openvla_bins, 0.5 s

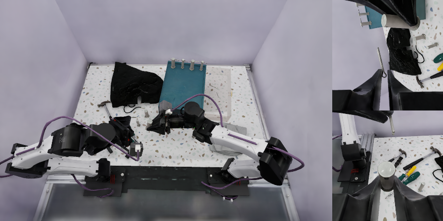R -71 64 782, -100 2 6, 2 -85 53, 20. L -145 38 725, 61 -29 73, -22 83 51, 7. Camera 979, -1 -50 -87

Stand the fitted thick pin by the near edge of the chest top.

129 128 128 127 129 128 0 133 128 130 129 123 145 0
